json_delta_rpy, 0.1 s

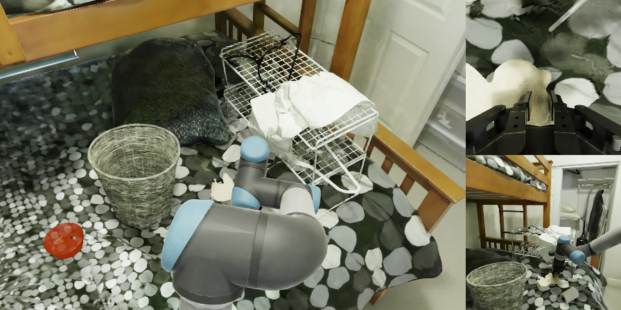R 676 228 119, 22 3 -98, 4 -100 -2, 22. Camera -29 44 1106, 63 23 -74, 34 -94 0

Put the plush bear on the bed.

{"arm": {"grip": 0.00}}
